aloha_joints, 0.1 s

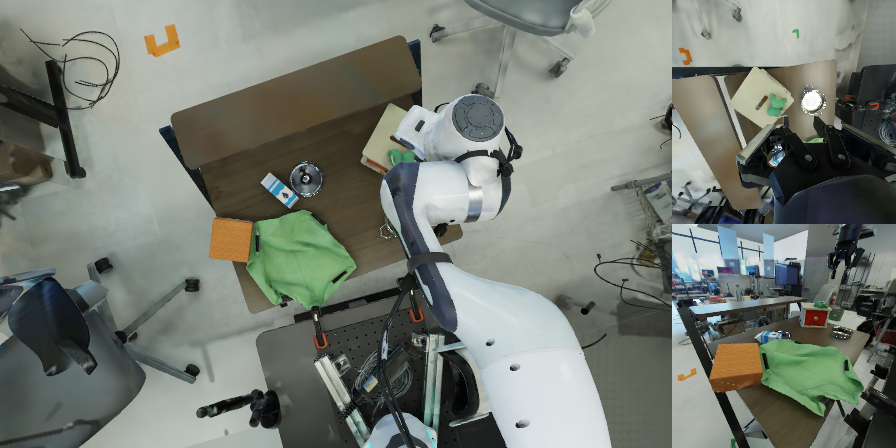R joints -36 25 24 -100 -12 123 -96, 632 -169 254, 0 0 -100, -100 2 0, 50. Camera 501 54 1126, 6 -2 -100, -22 -98 0
[-0.627, 0.433, 0.417, -1.748, -0.208, 2.143, -1.677, 0.56]

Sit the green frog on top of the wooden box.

[-0.625, 0.440, 0.416, -1.737, -0.209, 2.138, -1.676, 0.57]
